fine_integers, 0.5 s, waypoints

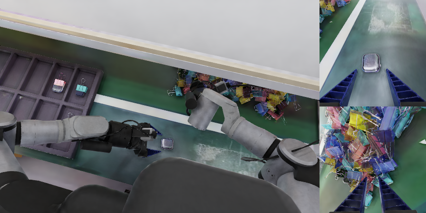R 518 -49 25, 60 0 -80, -65 -58 -49, 27. L 255 59 26, 14 -81 -57, -99 -17 0, 67. Camera 130 26 876, 31 8 -95, 25 -97 0
51785,-4855,2534,-24270,12481,-8090,2697,25546,5861,2616,18023,-15205,9353,6657

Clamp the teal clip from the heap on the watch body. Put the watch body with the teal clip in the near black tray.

52547,-4981,1591,-24306,12417,-8091,0,25935,4486,1417,18059,-15232,9393,6722
